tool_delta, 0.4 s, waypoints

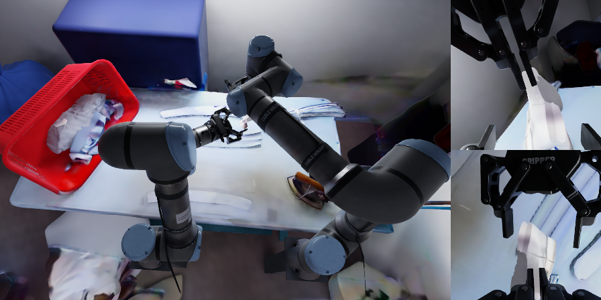R 114 784 593, 0 100 0, -52 0 86, 9. L 87 836 584, 84 17 51, 44 34 -83, 87. Camera 1072, 2 88 47, 100 -2 0

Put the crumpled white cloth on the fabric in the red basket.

R500500500500500500491 L500501501500500500460
